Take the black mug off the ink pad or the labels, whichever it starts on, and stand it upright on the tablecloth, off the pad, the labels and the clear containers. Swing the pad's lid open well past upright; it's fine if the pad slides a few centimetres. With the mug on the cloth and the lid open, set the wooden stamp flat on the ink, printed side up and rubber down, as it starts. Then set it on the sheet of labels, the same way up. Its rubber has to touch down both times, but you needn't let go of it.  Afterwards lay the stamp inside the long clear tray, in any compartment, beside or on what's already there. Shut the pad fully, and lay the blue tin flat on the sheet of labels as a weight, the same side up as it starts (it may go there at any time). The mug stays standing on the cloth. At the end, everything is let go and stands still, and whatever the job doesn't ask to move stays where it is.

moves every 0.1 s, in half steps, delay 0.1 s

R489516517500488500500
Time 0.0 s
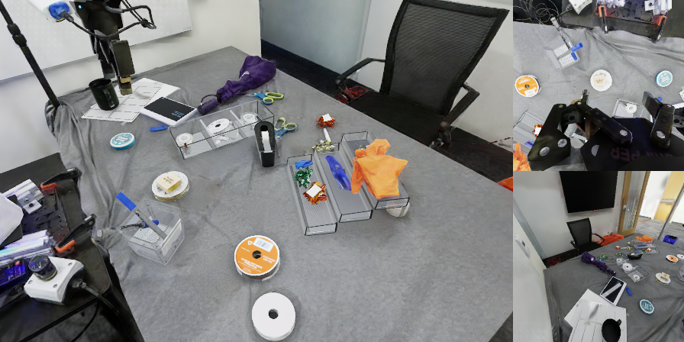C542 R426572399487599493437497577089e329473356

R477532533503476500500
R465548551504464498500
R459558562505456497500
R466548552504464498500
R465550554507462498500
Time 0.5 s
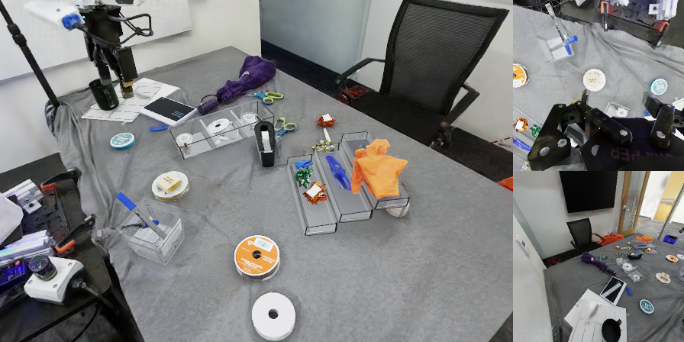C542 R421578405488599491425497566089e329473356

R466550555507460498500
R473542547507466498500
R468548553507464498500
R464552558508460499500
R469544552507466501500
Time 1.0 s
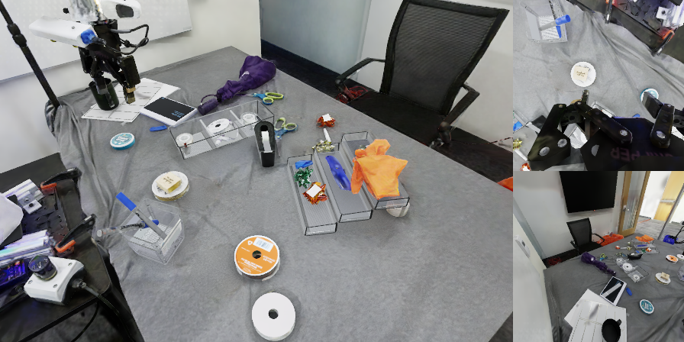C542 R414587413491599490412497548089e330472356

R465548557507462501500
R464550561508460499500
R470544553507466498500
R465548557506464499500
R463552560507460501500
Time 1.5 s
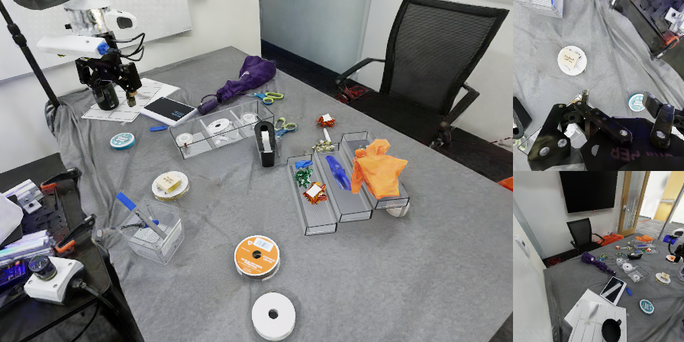C542 R408596422494599491404496526089e334472359

R469544552507466501500
R466548555507464501500
R464552558507460501500
R469544552507466501500
R465550557507464501500
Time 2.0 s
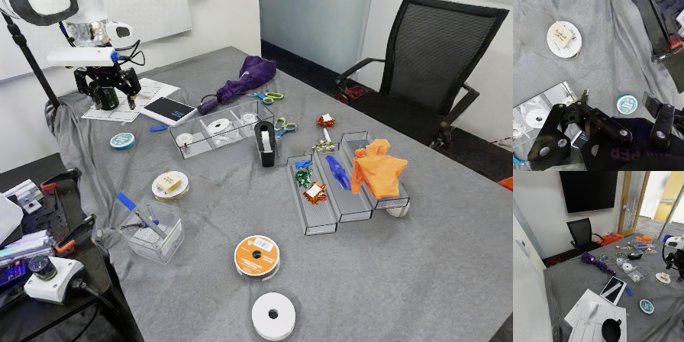C542 R402604431496600492400496503089e338472364

R463552560507460501500
R469544552507466501500
R465550557507464501500
R464554561507460501500
R469546552506466499500
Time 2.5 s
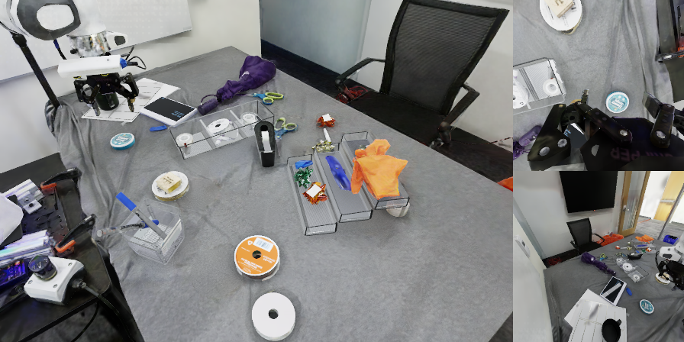C542 R396613440498600493402497481089e342472371

R465550557506464499500
R464552561506460499500
R472544554506466499500
R471544556504466501500
R476542555504468501500
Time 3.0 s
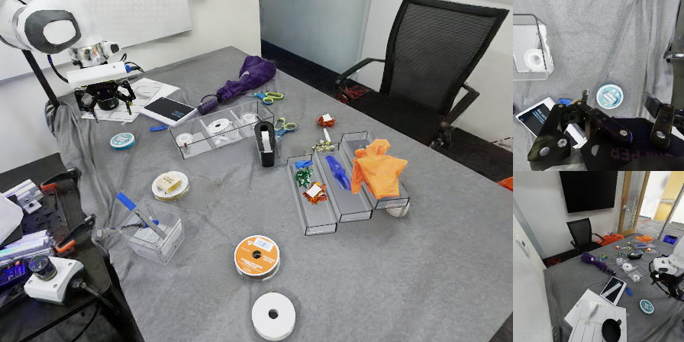C542 R388622448500600495409498459089e346474380

R479538555504470501500
R487530546504476501500
R490526541504480501500
R493522538506482499500
R493518535506484499500
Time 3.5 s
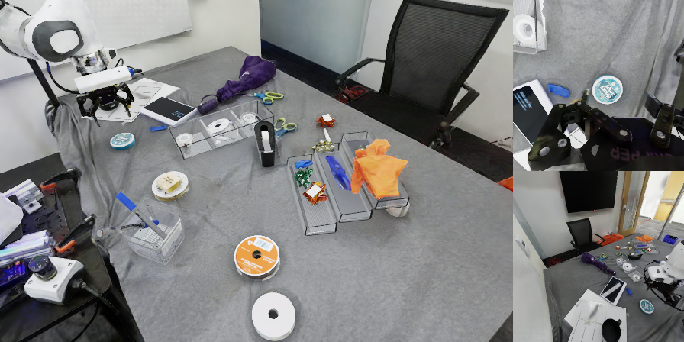C542 R384628454500600496416498445089e349476388

R492516532504486501500
R494514531503488500500
R496512530503488500500
R496512530504488498500
R495512529504488498500
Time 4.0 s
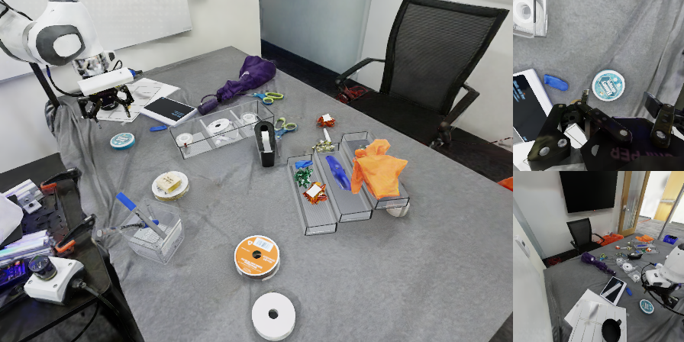C542 R382631457500600497421498439089e351477391

R499510524504490498500
R499506520503492500500
R505502517503494500500
R506500515
R506498515
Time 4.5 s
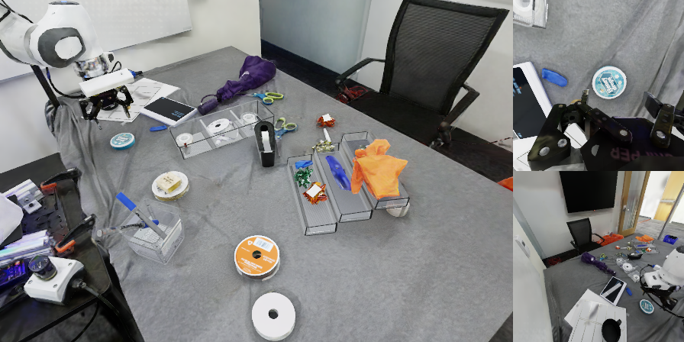C542 R381632459500600497423499437089e352478393

R504498514
R504498511
R504500508
R502500504
hold
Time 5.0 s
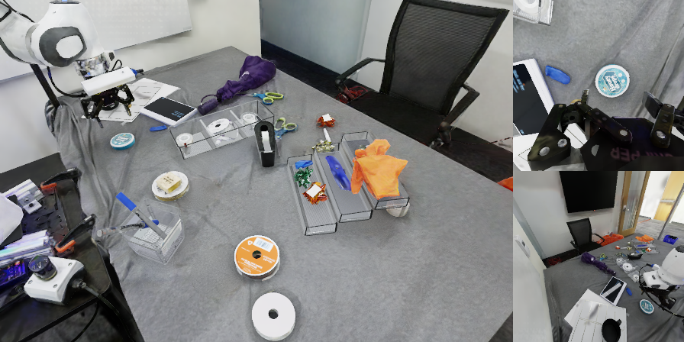C542 R382632460501600499424500435089e352478394

hold
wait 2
R497530498
R494556495
R494556495
R493566492
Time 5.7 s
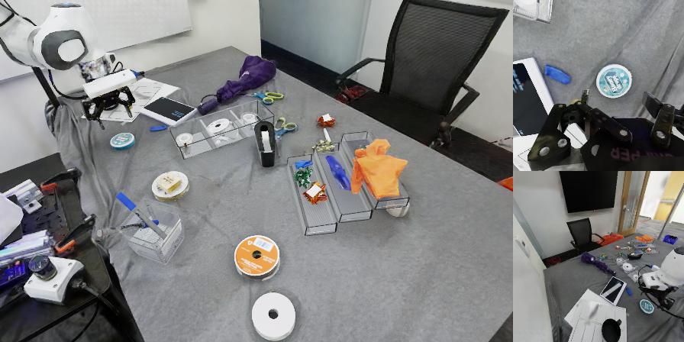C542 R382635461501600499424500435089e353480396

R497562495
R498548499
R502542501
R504536501
R506530502
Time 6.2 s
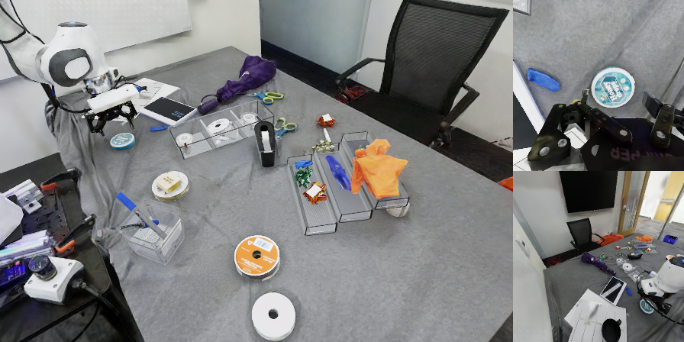C542 R380645460499600499424499435089e358484404

R507526501
R507524501
R506522499
R506522499
R504522498
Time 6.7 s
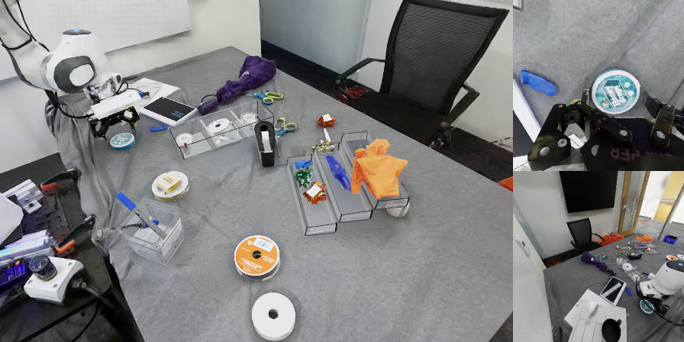C542 R380650460499600499424499435089e360487407

R504520498
R503514500
R504508501
R504502501
hold
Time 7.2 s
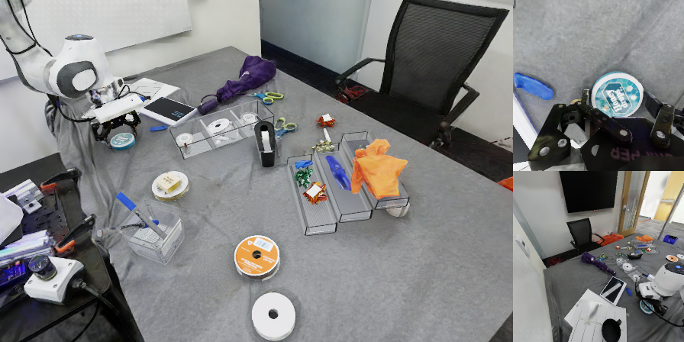C542 R380652460499600499424499435089e361489410

hold
hold
hold
hold
hold
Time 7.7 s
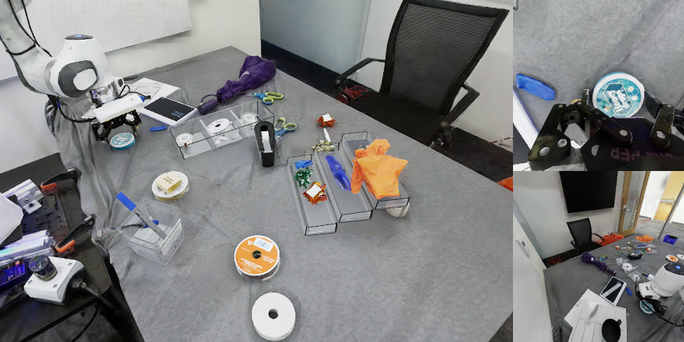C542 R381653460500600499424499435089e361489410

hold
hold
hold
R500498500500500500460
R500498500500500500460
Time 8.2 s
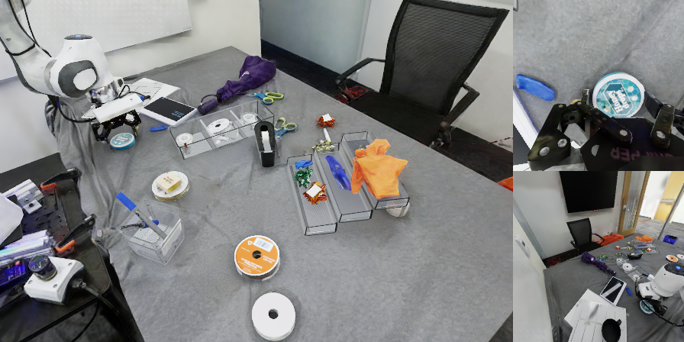C542 R381653460501600499424500435087e360489410

R500498500500500500460
R498498499500500500460
R498500499500500500460
R498500499500500500460
hold
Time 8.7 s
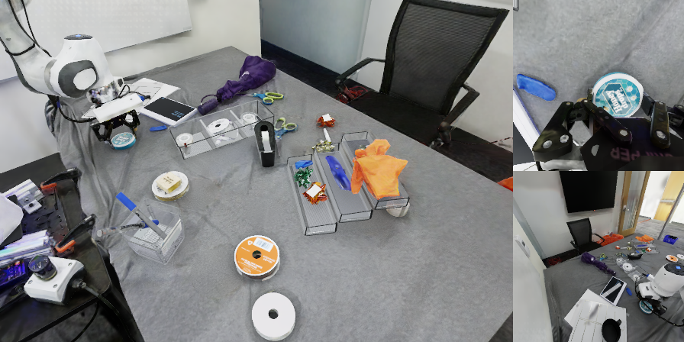C542 R381652460501600499424500435075e360489409

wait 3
R500464503
R499426507
R502398542
R501376572
R502392591
R501418598
R499446594
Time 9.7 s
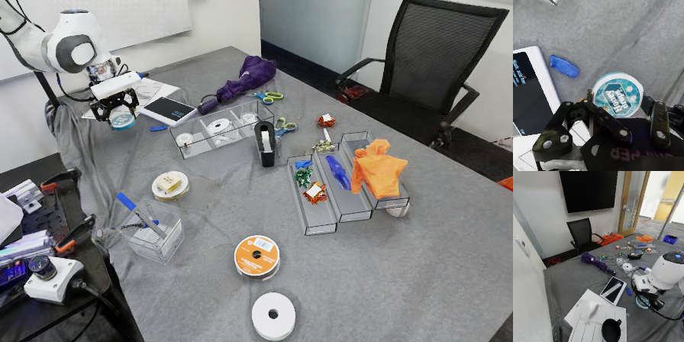C542 R383637471503600500424502435075e356484403

R495474570496502505490
R496482573496502505490
R498488580495502506490
R498486593495502506490
R498492580495500506490
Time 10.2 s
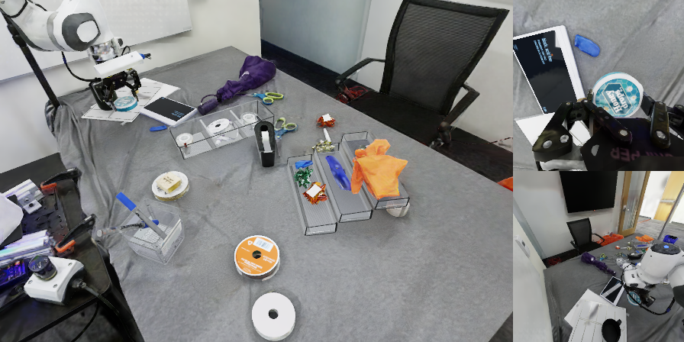C542 R384630485503600500424503435075e355484405

R494494585496500505490
R490496589496502505490
R488494598496502505490
R490498584496500505490
R487502587495500506490
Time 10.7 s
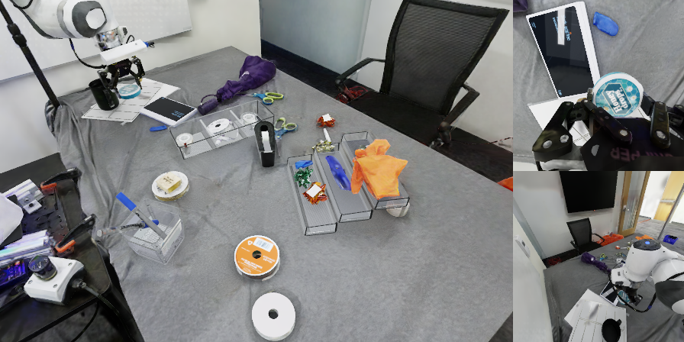C542 R383627500503600501424503435075e355488411

R486506588495498506490
R481508598496498505490
R482508583496498505490
R476514585495498503490
R471518587495498503490
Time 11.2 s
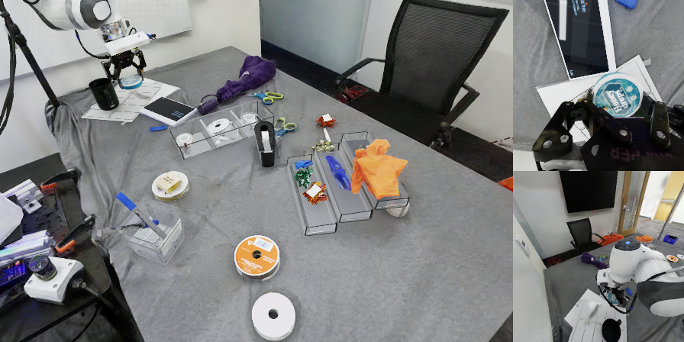C542 R381626514502600501424502435075e356495418

R470520596495498503490
R474518581496498505490
R472522583496498505490
R471524584496498505490
R467524593495498503490
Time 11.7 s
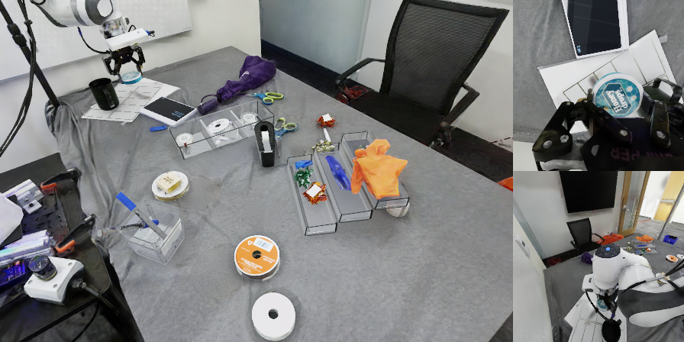C542 R376628528502600501425502433075e355503426

R471522579
R469532580496498502490
R471542582498496503490
R472546580496496505490
R479564565
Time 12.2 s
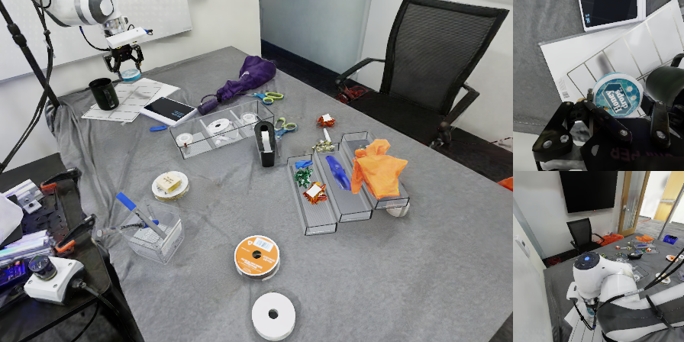C542 R370631541503600500427502432075e354514434

R487574548
R495566532
R499562520
R500552516
R500544513
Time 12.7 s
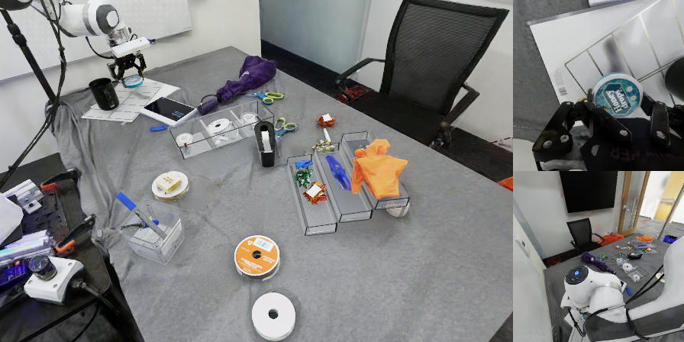C542 R367643547502600499428501431075e353526440

R498536512
R498532509
R498528509
R498526509
R498522512
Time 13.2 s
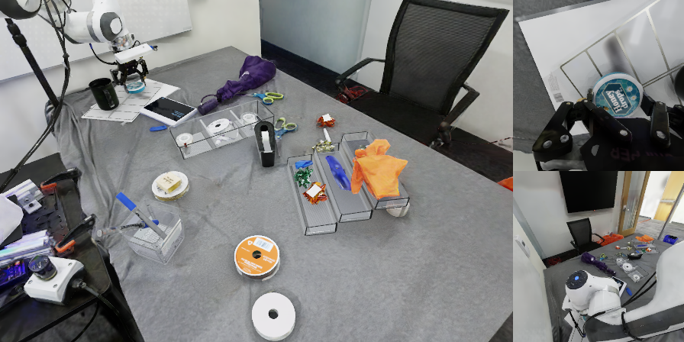C542 R368648547502600498428500431075e354531442

R498522512
R498524512
R498522512
R498518512
R498514512
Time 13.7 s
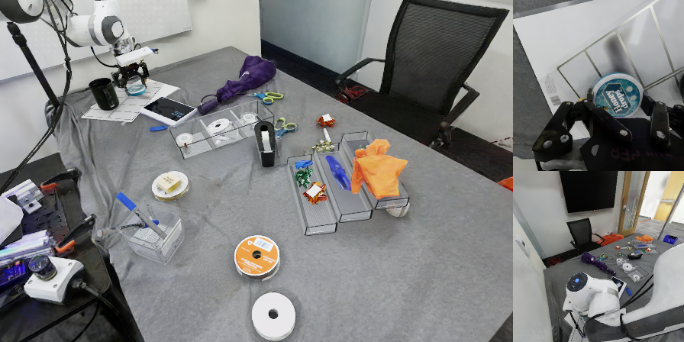C542 R367651548502600498428500431075e354533442

R500512510
R498512509
R499512507
R499512504
R498512503
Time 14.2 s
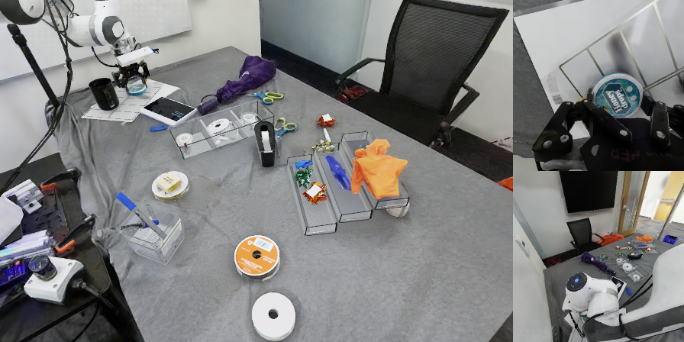C542 R368651549502600498427500431075e354534442

R497512500
R498512499
R498512499
R498512499500502503514
R498512499500502503513
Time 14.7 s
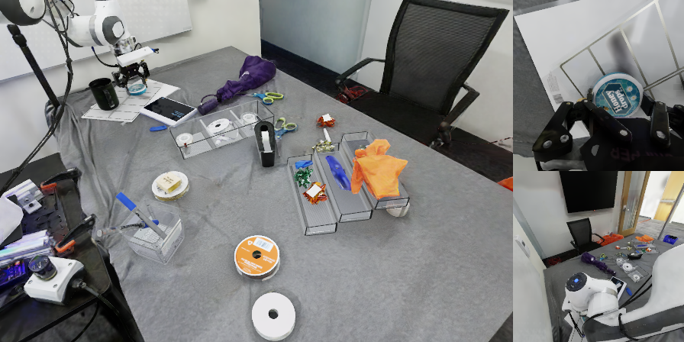C542 R368651549502600499427500431075e354534443

R498512499500502503513
R498510499500500503508
hold
R499492502
R499492502
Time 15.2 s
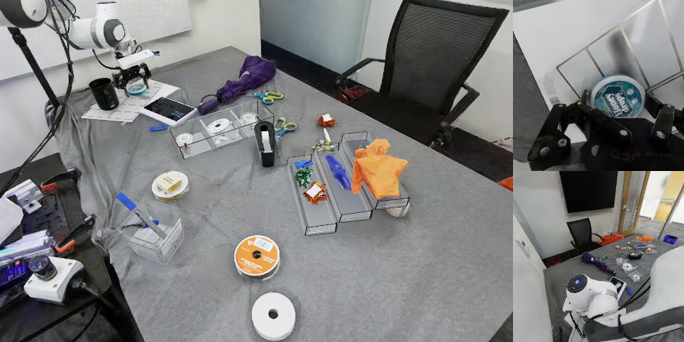C542 R367653549501600499427500432089e354535443

R500494500
R498494499
R500496497
R500496497
R500464497
R500432497
R501388496
R502356491
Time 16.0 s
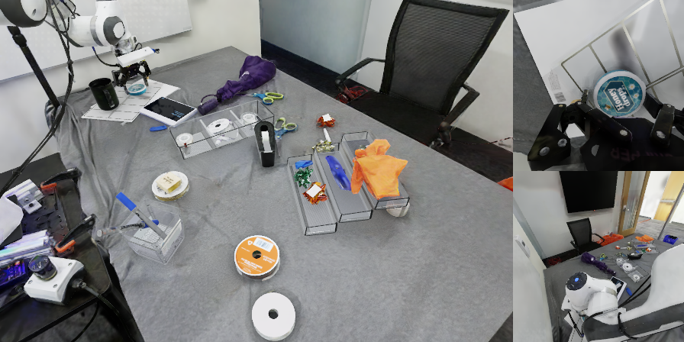C542 R368650551501600501427501432089e354533442

R501338480
R498336470493498499500
R485354439492504501500
R469374411492508501500
R456420385493512502500
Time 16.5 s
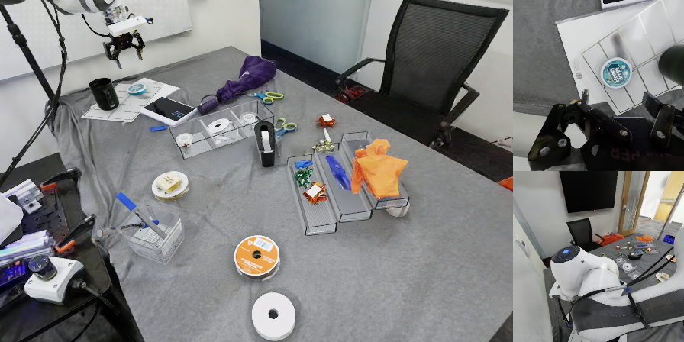C542 R368622553502600502427503432089e353520438

R453456373493516502500
R456482375493516502500
R467494397496514502500
R474498410497512500500
R479496424499512502500
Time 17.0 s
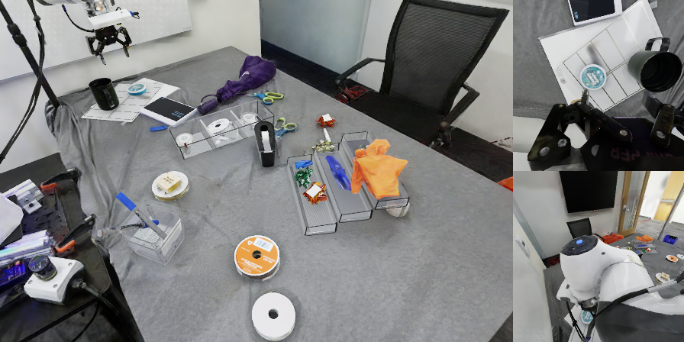C542 R361615539501600499423500436089e351504429

R480494433499512502500
R482492439499512502500
R483490448500510500500
R486490456502508501500
R487492459502508501500
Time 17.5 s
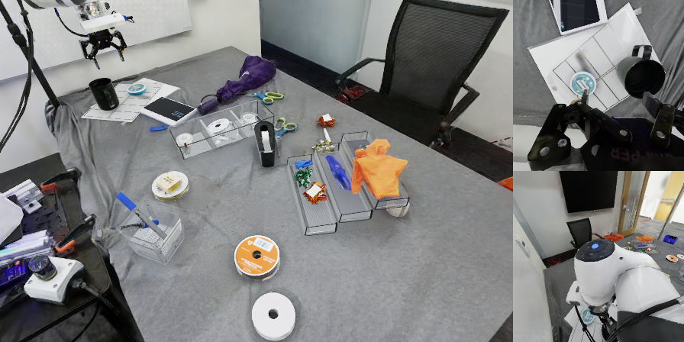C542 R359615532501600498421500439089e350499425

R487492459502508501500
R487492459500508500500
R487492462500508500500
R489492468500508500500
R491492473500506500500
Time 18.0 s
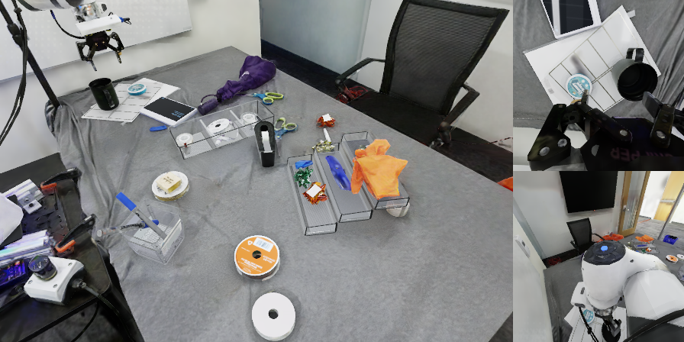C542 R357616528501600498420500440088e349497422

R493492477
R495492478
R495492481
R495492481
R495492483
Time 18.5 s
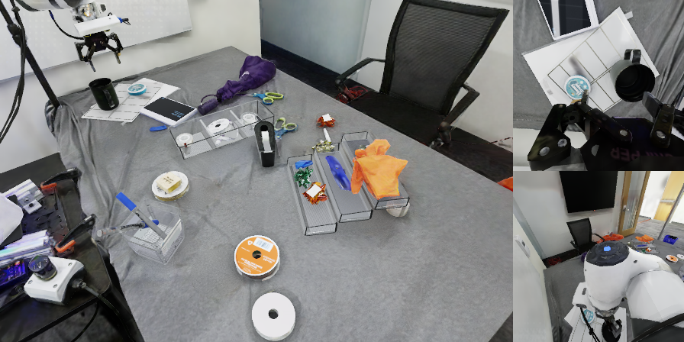C542 R357615527501600498419500441088e349496422

R497492488
R499496492
hold
hold
R503504502
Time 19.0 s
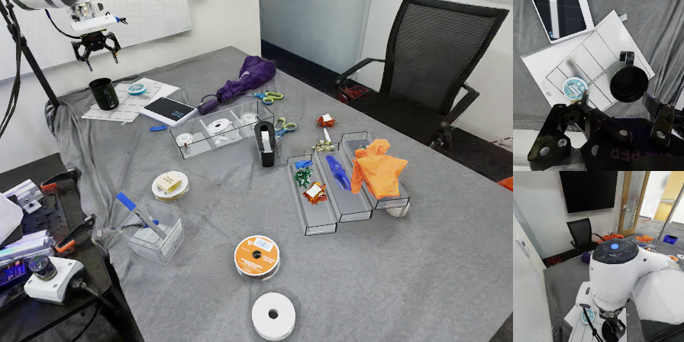C542 R356614525501600499418500442088e348494420

R502502504
R501502506
R501502506
R501502506
R501502506
R501502506
R501502506
R501502506
R501502506
R501502506
R501502506
R499502504
R500504503
hold
